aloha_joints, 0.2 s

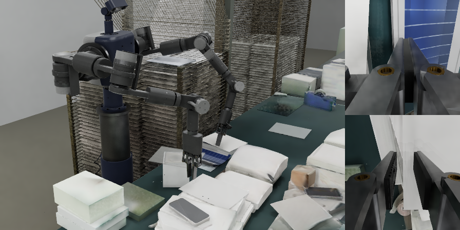R joints -1 67 -17 -66 96 74 -26, 535 -310 158, 0 0 -100, 93 -36 0, 18. L joints -14 89 96 -63 142 58 46, 520 252 64, -14 -45 -88, -27 -84 47, 0. Camera 943 -1677 951, -32 88 -34, 94 34 0
[-0.248, 1.549, 1.672, -1.101, 2.481, 1.015, 0.796, 0.00, -0.019, 1.173, -0.299, -1.148, 1.683, 1.285, -0.461, 0.24]

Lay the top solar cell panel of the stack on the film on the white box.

[-0.245, 1.548, 1.673, -1.098, 2.482, 1.016, 0.796, 0.18, -0.016, 1.175, -0.299, -1.149, 1.681, 1.285, -0.459, 0.26]
